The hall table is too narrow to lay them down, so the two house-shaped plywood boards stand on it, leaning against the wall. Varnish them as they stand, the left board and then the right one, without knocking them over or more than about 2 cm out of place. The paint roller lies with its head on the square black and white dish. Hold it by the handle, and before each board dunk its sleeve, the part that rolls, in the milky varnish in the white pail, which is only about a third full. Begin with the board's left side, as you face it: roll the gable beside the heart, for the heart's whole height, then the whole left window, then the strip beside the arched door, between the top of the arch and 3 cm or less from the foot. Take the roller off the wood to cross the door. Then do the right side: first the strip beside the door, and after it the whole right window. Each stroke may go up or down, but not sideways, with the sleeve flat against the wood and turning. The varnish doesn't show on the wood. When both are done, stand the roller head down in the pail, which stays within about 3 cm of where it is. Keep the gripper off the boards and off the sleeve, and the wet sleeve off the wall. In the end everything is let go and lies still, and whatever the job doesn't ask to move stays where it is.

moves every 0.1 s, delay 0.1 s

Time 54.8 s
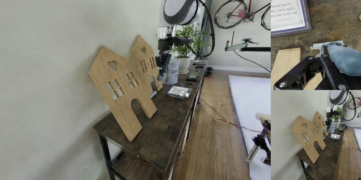C525 R537547406495600500434496425030e618437326

hold
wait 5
R504494499500500501490
R507489498
R518476499501501503490
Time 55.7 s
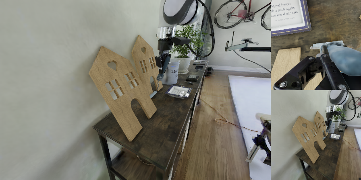C525 R537547406495600500434497425030e618436325

R529464501502501504490
R540466514501500504490
R548473525
R552486532
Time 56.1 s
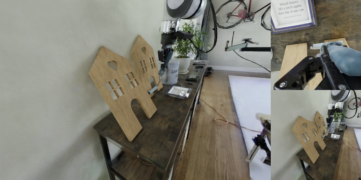C525 R542539412492600503433497426030e620434323

R549496535
R540506537497498500490
R532513539496498500490
R517522531495498499490
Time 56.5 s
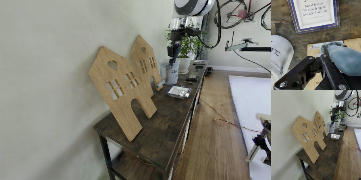C525 R557537425492600505432499427030e624435326

R507527524494498498490
R497524514495497498490
R492518509496497498490
R492510505497497498490
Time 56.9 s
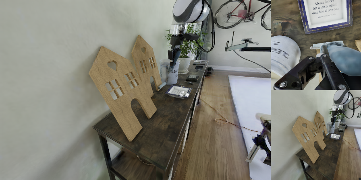C525 R560544433493600502432497427030e622440333

R493505502497498499490
R496501500
R497500498
R498500498
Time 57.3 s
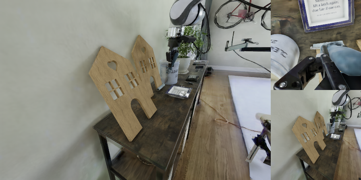C525 R558546435494600500433496426030e621443337

R498500497
R498500497
R498500497
R498500497
R498500497
R498500497
R498500497
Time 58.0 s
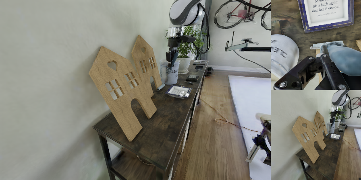C525 R558546435495600500433496426030e621443337

R499500498
hold
hold
hold
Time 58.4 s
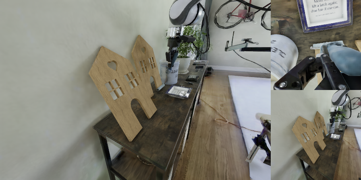C525 R558546434495600499433496426030e621443337

hold
R501497500
R499495501
R498489502501499502490
R496483504502499503490
R496476503502499505490
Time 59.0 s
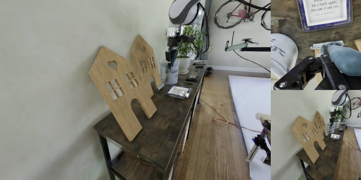C525 R557545435494600500434496425030e621443337

R497471503503499506490
R498466502503499506490
R498464501503499506490
R497463500503499507490
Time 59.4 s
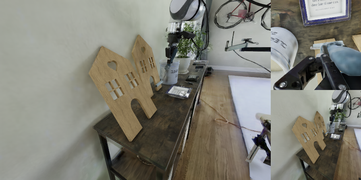C525 R556539436491600502435495424030e622442336

R497465500503500507490
R497466500503500506490
R497467499503501506490
R497467499503501506490
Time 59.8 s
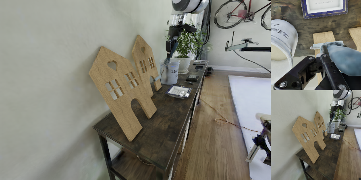C525 R555530437486599504437494423030e623439333

R497467500503501507490
R496467500504501507490
R496467501504501507490
R495467501504501507490
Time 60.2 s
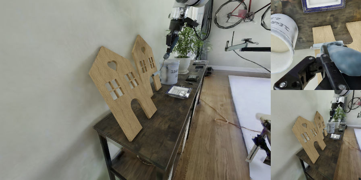C525 R554522438482598507437494423030e625437330

R494467501504502507490
R493467502504502507490
R493467502504501507490
R493467503504501507490
